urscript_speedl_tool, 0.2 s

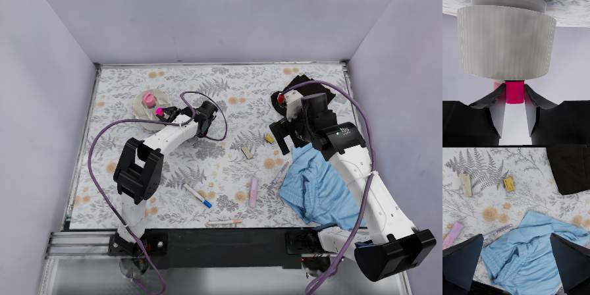R 220 705 318, -19 82 53, 86 -12 50, 93. L -228 786 442, -72 52 46, -49 9 -87, 25. Camera 896, -1 93 37, 100 1 0

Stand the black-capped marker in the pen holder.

speedl(in_tool([0.000, 0.000, 0.000, 0.00, 0.00, 0.00]), a=5) # right
rq_move(0) # right
speedl(in_tool([-0.004, -0.001, -0.002, 0.03, -0.02, 0.00]), a=5) # left
rq_move(108) # left
